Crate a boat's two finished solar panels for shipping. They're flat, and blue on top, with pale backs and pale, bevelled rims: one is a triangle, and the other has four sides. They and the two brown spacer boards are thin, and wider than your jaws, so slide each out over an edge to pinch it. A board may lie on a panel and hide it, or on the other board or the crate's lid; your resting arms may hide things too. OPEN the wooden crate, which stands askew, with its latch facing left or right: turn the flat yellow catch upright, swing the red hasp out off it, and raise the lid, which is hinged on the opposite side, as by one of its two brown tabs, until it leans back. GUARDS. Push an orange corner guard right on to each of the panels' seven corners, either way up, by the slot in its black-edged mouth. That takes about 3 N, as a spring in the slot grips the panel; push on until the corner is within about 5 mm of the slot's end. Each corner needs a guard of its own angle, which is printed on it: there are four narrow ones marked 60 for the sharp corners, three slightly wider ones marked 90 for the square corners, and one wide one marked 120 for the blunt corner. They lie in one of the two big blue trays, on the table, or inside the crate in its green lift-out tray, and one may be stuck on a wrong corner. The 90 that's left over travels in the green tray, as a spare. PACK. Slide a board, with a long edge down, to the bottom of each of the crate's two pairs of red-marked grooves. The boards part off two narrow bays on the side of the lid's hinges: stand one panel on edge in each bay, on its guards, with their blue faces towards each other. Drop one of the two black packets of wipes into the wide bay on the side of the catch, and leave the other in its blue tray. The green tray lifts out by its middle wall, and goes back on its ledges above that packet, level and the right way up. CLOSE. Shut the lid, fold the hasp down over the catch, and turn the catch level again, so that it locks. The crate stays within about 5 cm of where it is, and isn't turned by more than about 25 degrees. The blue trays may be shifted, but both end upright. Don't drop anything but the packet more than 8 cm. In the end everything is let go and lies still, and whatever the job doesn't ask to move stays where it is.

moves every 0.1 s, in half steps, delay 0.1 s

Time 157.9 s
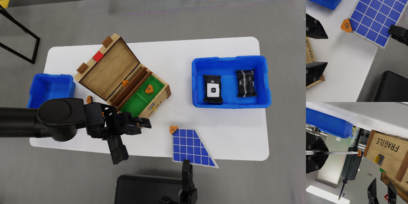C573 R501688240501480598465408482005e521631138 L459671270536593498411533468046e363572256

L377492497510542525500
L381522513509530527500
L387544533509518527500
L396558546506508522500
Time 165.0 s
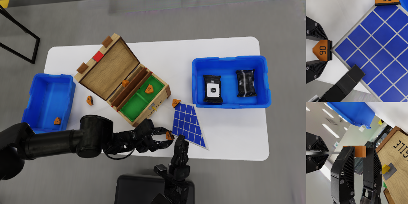C573 R498676264516469594433427487005e508643156 L485692263567574512539479410038e366615243

L509488509
L507492505
L502498504
hold
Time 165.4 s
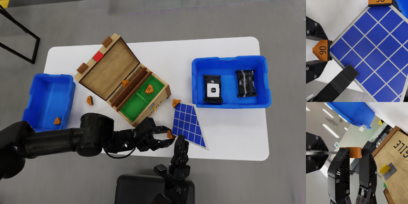C573 R498676264516469594433427487005e509643156 L487690264567574512539480410038e367615244

hold
L505496506500500502490
L509492507498500504490
L513486511
L513484513
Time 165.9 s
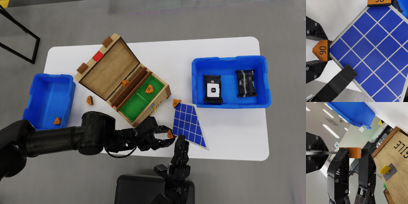C573 R499677264516469594433427487005e509643156 L487690265565575511539479410038e369614244

L511488511
L509490509
L507494505
L504496504
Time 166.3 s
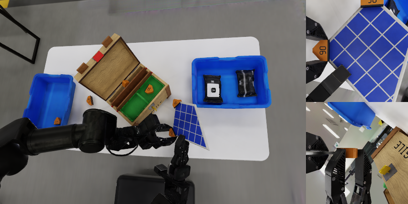C573 R499677264516469594433427487005e509643156 L489688266565575511539479410038e370613246

L504494504
L504494504
L504494504
L504496504
L504496504
L502496504
L502496504
L502496504
L502496502
L502496502
L502498502
hold
L502496502
L502496502
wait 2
L502498502502500498514
L502498502502500498508
L500498502502500500506
R500504498
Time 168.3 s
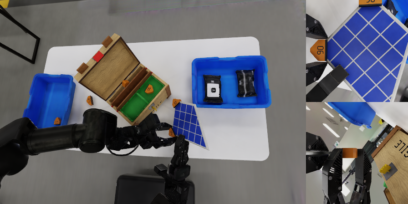C573 R498676264516468593433427487005e509643157 L490687266566575512539480410045e370613246

R500504498
hold
L475494490
L452488482
R506502499 L425472473498502502500
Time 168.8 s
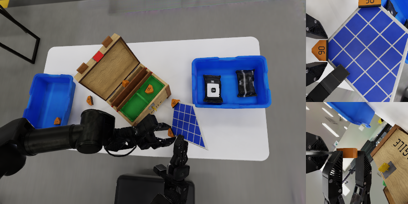C573 R498676264515468594433427486005e508643156 L487686266566574513539481410046e367612245

R506496501 L402464465499502506500
R504496502 L387460468499504512500
R504496502 L380462467499506514500
R504496502 L374466484501506514500
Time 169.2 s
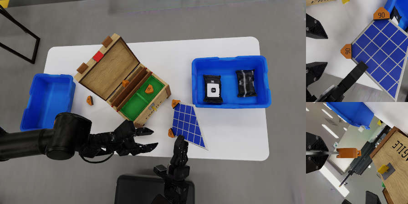C573 R498677263516469594433427487005e508643156 L468677260562577511538483409046e350604241

R502498502 L368474488501506514500e416426460
L368484504501504516500e423428455
L365494517501506516500
L366504533501504516500
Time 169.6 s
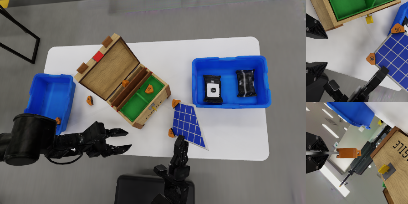C573 R498677264516469594433427487005e508643156 L442671259556582509534487407046e334591232

L369512540501502516500
L376522550501504516500
L375530560501502516500
L384536565501502514500
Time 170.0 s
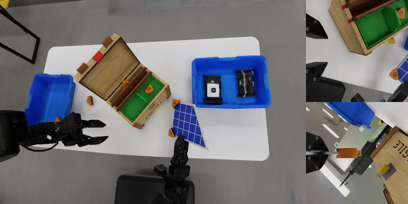C573 R498677264516469594433427487005e508643157 L417673269548587509530493405046e326584223

L386540569499502514500
L392546574499500512500
L397550580499500512500
L403556577499502512500e519504532
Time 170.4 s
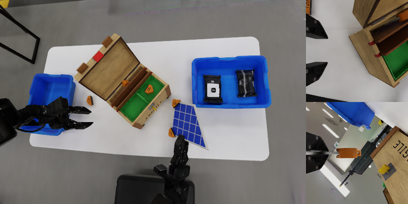C573 R498677264516469594433427487005e508643157 L396679285542590509528497404046e325583222

L407558581499502512500e526508540
L409556579499500512500
L419552576501500510500
L435548552499498508500
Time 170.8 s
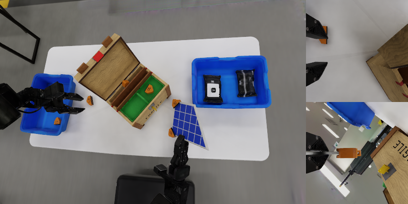C573 R498677264516469594433427487005e508643157 L380688303537593509525500403046e330585229

L447540539497498508500
L469526517496498504500
L484516500
L489512491
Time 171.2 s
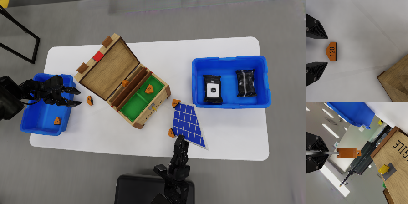C573 R498677264516469594433427487005e508643157 L373693311534594509524501403046e335589235

L491510493
L491508493
L491508493
L493506493
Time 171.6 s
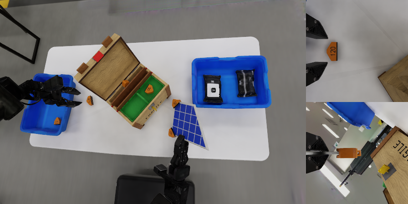C573 R498677264516469594433427487005e508643157 L373694310534594509525501403046e335589235

L496504496
L498502498
hold
hold
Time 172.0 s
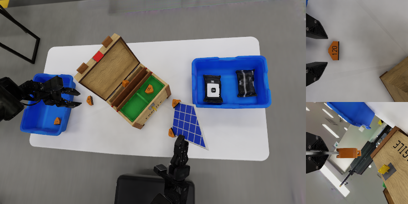C573 R498677264516469594433427487005e508643157 L372694310533594509525500403046e335589235

hold
L506520501500500500518
L514540505500500500518
L522556504500502500513
L523560506
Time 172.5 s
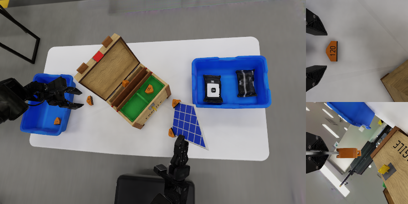C573 R498677264516469594433427487005e508643157 L374700311533594509525500403060e338592236

L518554502
L516544500
L508524501
L504506502
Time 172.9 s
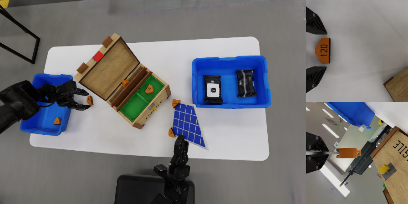C573 R498677264516469594433427487005e508643157 L377710311533594509525500403063e343598239

hold
hold
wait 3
R484494483494490505496 L502498502500500500460
R469490467491478507496 L502498502500500500460
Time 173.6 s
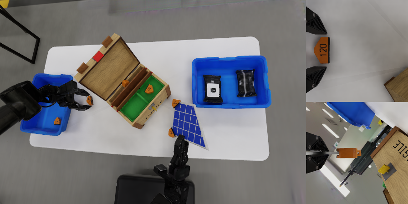C573 R498676264515469594433427487005e510642155 L377710311533594509525500403058e344598239

R444486441487464511496 L500500500500500500460
R429480430483456516496 L500500500500500500460
R417474425483450516496 L492476497500500500460
R411468426487446513496 L484452496500500500460
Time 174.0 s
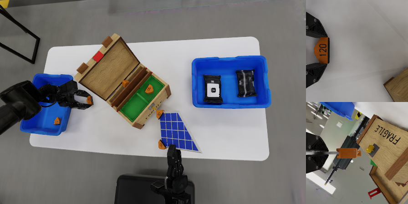C573 R486673253492478597444420477005e526635147 L377709311533594508525500403049e343597239

R398464443495444509496 L486442479510518501490
R388462462503442506496 L498446458518538500490
R380480501502444498496 L507458441520548500490
R376498530501448490496e520516562 L510464439520550500490
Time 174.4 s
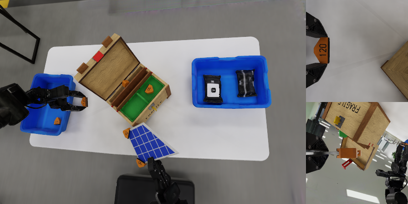C573 R464667243454481587461417461005e541628149 L376698306535593510508508401049e334590232

R393510538497454490496e512518565 L511470443518546500490
R411520536489460489496 L507474451518540502490
R418524530485460489496 L508474453518540500490
R418522522483460492496 L511474451518540500490
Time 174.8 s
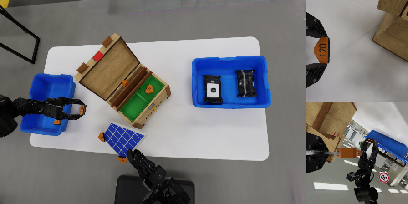C573 R443671250427490567469417454005e544630163 L379692295539591511475522406049e326586223

R423524519483462490496 L508476453518538500490
R427522515483464492496 L510474453518540500490
R431524513481466492496 L506476455516538500490
R437526512481468492496 L508476457516536500490
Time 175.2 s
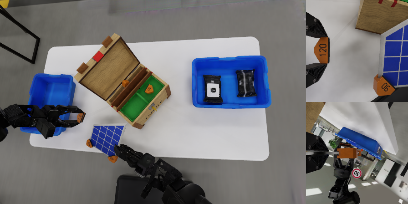C573 R427677252411504545476412459005e544633178 L382686285543590511450534420049e322583216

R449520511485474493496 L507480463514532501490
R459518508487478493496 L505484467512528501490
R478512502493488495496 L502492484508514501490
R494504503 L499498494
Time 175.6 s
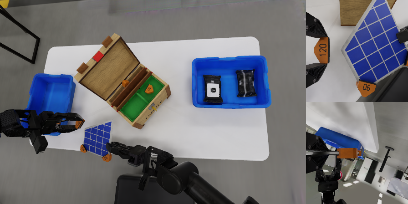C573 R417681254405512528478409464005e540635191 L383682278545589510435540436049e320581212

R499504494
R499504494
R500504496
R500502496
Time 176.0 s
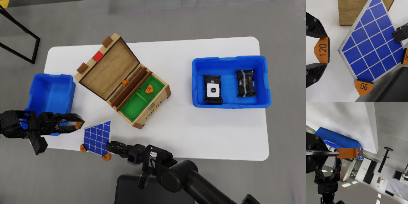C573 R417681255405512527478409464005e539635192 L383682278545589510434541437049e320581212

hold
hold
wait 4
L509504493
L521508486502498500490
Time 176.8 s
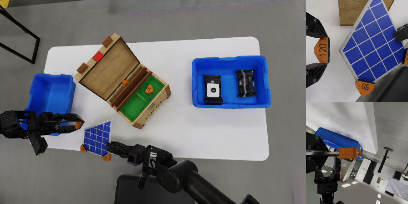C573 R417682254405512527478409464005e539635192 L383682278545589511434541437049e320581211

L522508480
L516506478
L512502483
L510502483
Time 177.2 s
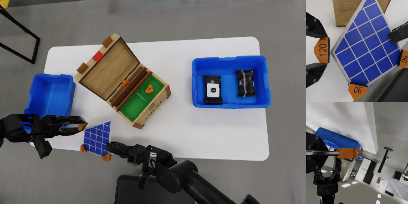C573 R417682254405513527478409464005e539635192 L387682275545589512435542437049e319581210

L509502485
L509504487
L505504489
L501504492
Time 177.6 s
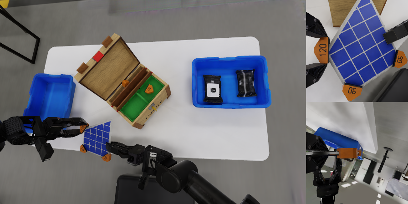C573 R416681254405512527478409464005e539635192 L389682273545589512435542437049e319581209

L500502496
L500502496
L500502496
L500502496
L500502496
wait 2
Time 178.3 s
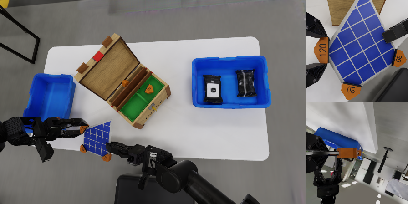C573 R416681254405512527478409464005e539635192 L389683273545589512435542437049e319581209

hold
L502502496
L505504491502500500490
L509504487
L513504485
L513502487
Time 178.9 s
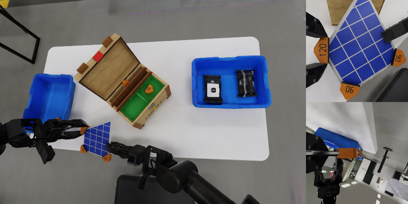C573 R417682254405513527478409464005e539635192 L390683272544589513435542437049e319581208

L511502491
L507500493
L505500493
L506500495
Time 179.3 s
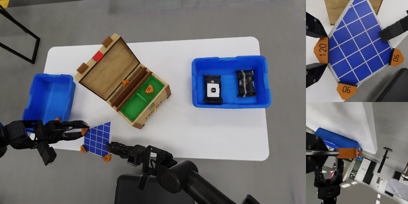C573 R417682254405513527478409464005e539635192 L390684271544589513435542437049e318581208

L508500495
L506500495
L506500495
L506500495
L506500495
L506500495
L506500495
L506500495
L506500495
L506500495
L506500495500502500514
L506500495500502500508
L506500495500500500506
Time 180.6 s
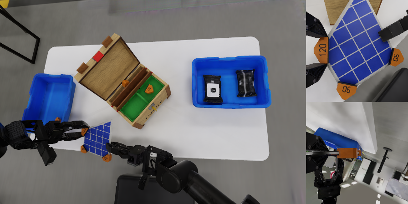C573 R417682254405513527478409464005e539635192 L391684270544589513434542437053e318581208

L493500509
L493500507
L495500507
L477480512
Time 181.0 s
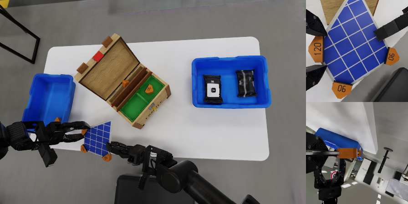C573 R417682254405513528478409464005e539635192 L392684269545589513434542437057e318581207

L461462518
L436440526505502506500
L422428527509506509500
L399444534516516519500
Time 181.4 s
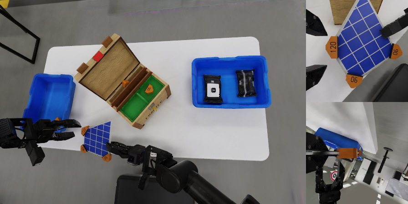C573 R417682254405513527478409464005e539635192 L382675271542590512431540439057e317578203

L382470531519530530500
L382502527513538535500
L390522522505540534500
L400548523499542532500
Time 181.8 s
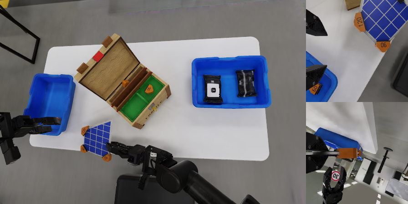C573 R417682254405513527478409464005e539635192 L359672275526596512412528462057e317577203

L402562527497542532500
L418570530493536529500
L433574530490528523500
L452560529492520517500
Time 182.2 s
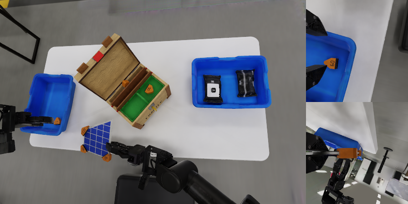C573 R417682254405513527478409464005e539635192 L340685281507600505401508489057e322579217

L462548522493512515500
L479526512497506508500
L494508503e509494515
Le503492508
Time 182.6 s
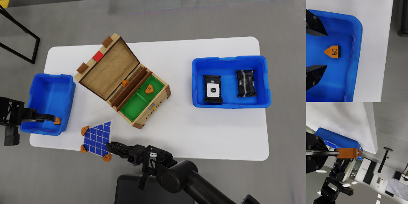C573 R417682254405513527478409464005e539635192 L334693284500600500400500497057e328582227

L502498504
L506498503
L506498503
L504500502
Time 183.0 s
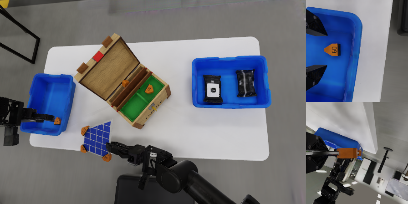C573 R417682254405513527478409464005e539635192 L334693284499600500400499497057e328581228

hold
hold
hold
L502520500500498500489
L502542500500496500489
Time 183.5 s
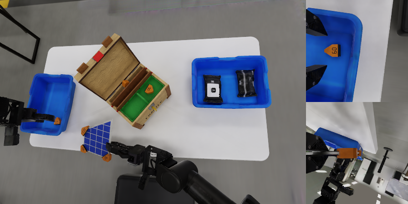C573 R417682254405513527478409464005e539635192 L334694285499600501400499497055e329581228

L499560494498496500491
L497566492
L495558492
L491550493
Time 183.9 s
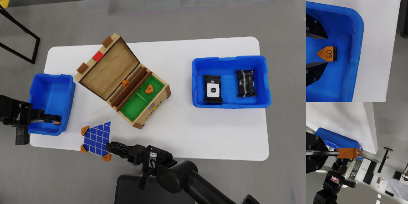C573 R417682254405513527478409464005e539635192 L336705285501600501400501494046e331585231

L491528495
L493512493
L492502499
L492502499
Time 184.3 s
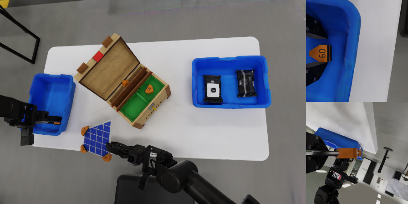C573 R417682254405513527478409464005e539635192 L336709285500600501400500494046e333588233

L492502499
L494502499
L496500498
hold
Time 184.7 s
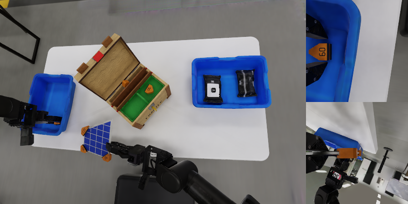C573 R417682254405513527478409464005e539635192 L335709285500600501400500494046e333588233

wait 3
R478492502492498503496 L500500500500498500460
R456484504486496505496 L500500500500498500460
R430474509479494508496 L502500500500500498466
R417472510473494511496 L502500500500500498469
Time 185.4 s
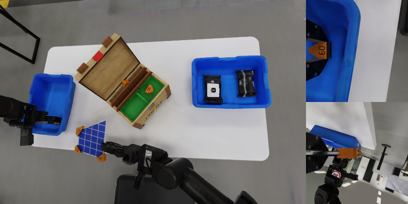C573 R410679254404512524482406471005e535636195 L334709285499600500400499494032e333588233

R411466510473494511496 L500474500500500500469
R415472510473492509496 L500448500500500500469
R432478508479494508496 L509414511504512498490
R450486507484496505496 L513396515506526499490
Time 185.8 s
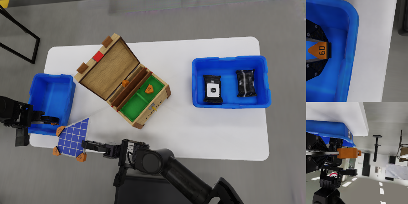C573 R392671256402507517491401490005e523640202 L334703283499600499400499496032e331585231

R476500502492498501496 L533390535508536503490
R494504503 L557394547509540505490
R500508500 L586412560509538505490
R500506500 L598430563509532507490
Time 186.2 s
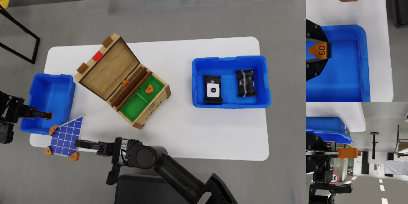C573 R387670256401506516493400494005e518640204 L342682289497600504402496520032e329576230

R500506500 L614450558507528505490
R500506500 L619462553507524505490e558470563
L625474543504522504490e564472562
L622478533502522502490
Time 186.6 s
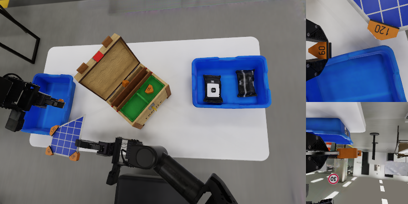C573 R387670256401507516492400495005e518640204 L365673301493599510408490538032e339571241

L624486513500522498490
Re507494509 L629488500499522494490
Re507494511 L616492471495524486490
L598496449492524483490
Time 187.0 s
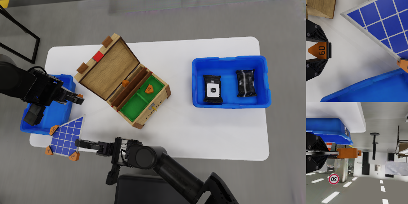C573 R387671256402507516492400495005e518640205 L390670303497599510415492553032e350569249

L563498448495518486490
L542496456497514488490
L520498476497508494490e493490495
L506500495e502490500
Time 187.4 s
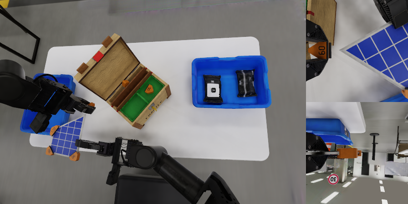C573 R387671256401507516492400495005e518639206 L403669293508600506422502563032e349569249

hold
hold
hold
L495504494500502498490
L487508487500504496490
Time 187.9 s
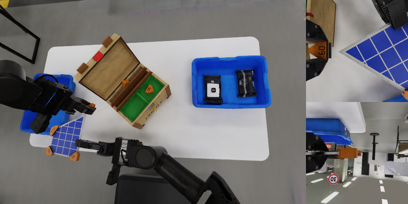C573 R387671256401507516492400495005e518639206 L403669292508600506423502563032e349568249

L487508489
L498504496
L497500494
L491502489
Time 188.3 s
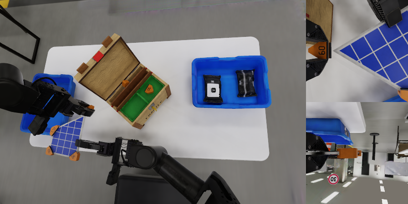C573 R387671256401507516492400495005e518639206 L401670291509599506424504564032e347569247

L487500487
L489498489
L489498489
L491500489
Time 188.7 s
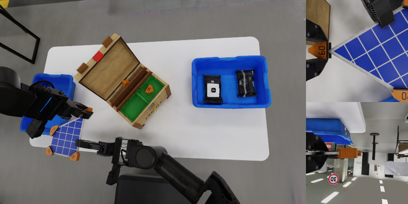C573 R387671256401507516492400495005e518639206 L399670288509599506424504565032e344569246

L493500493
hold
hold
hold
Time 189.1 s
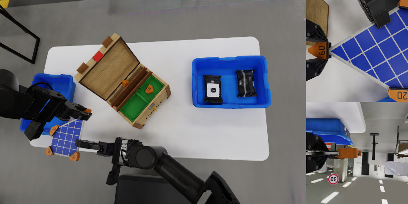C573 R387671256401507516492400495005e518639206 L398670287509599506424504565032e342569244

L491502493502500500490
L485504487504500498490
L482504484
L484504479
L488504483
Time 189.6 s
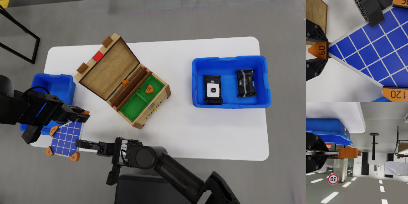C573 R387671256401507515492400495005e518639206 L396670285511599508424503564032e339569241

L491504489
L493504493
L496504496
L496504496
